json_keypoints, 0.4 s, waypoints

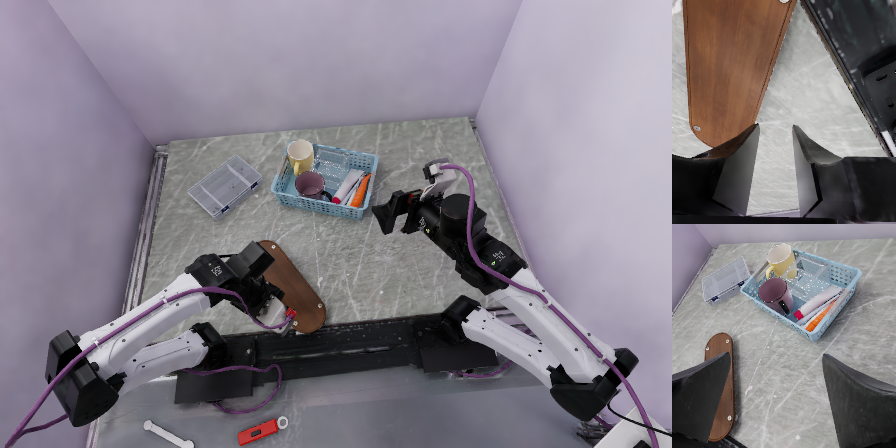R 238 -154 291, 87 43 -26, 35 -89 -30, 88. L 113 177 101, -1 -26 -97, -79 60 -15, 35. Camera -148 -1 940, 47 -3 -88, -10 -100 -2
{"right": {"points": [134.0, -206.1, 322.0, 218.8, -106.4, 307.7, 256.8, -202.4, 274.7]}, "left": {"points": [115.2, 208.6, 217.0, 92.0, 193.7, 97.1, 134.9, 161.1, 105.2]}}

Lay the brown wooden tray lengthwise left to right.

{"left": {"points": [109.6, 197.1, 193.5, 72.0, 197.5, 76.4, 104.3, 154.8, 78.2]}}
